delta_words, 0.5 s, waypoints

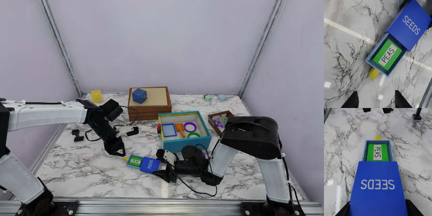R -12 640 356, -90 38 23, 25 0 97, 60. L -165 577 395, 38 93 -4, 40 -21 -89, 46. Camera 658, 1 64 76, 100 -1 0

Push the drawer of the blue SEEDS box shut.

R right 0 tipaway 0 close 12 L left 23 down 20 away 7 tipaway 13 cw 33 tipright 20 close 1
